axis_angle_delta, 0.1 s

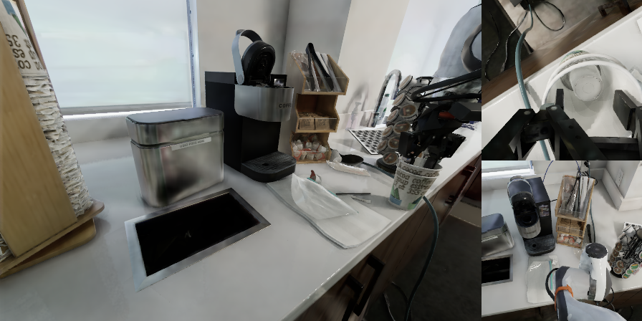R 373 -159 117, 0 0 -100, 57 82 0, 54. Camera 270 487 329, 74 -53 -42, -57 -82 4

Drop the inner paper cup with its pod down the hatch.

position: -0.3 0.2 6.8; rotation: 0.90 0.35 -0.25 0.3; gripper: 5.4
